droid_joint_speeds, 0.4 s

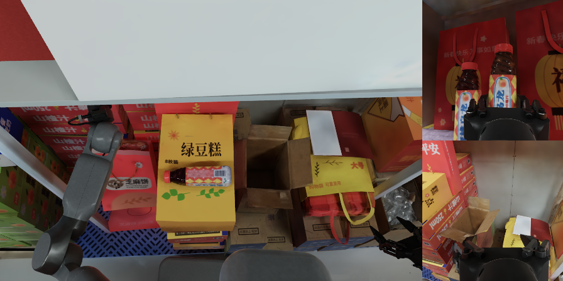R joints 43 -55 -65 123 56 -33 -52, 294 -455 42, 76 31 -57, 36 -93 -3, 89. L joints 22 -45 -1 -80 -41 0 -32, 760 462 158, 91 32 25, 34 -94 -3, 56. Camera 33 57 1077, 43 0 -90, 4 -100 2

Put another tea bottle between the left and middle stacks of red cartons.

[0.00, 0.00, 0.00, 0.00, 0.00, 0.00, 0.00, 0.00, -0.15, -0.38, -0.02, 0.24, 0.32, 0.07, -0.35, 0.81]
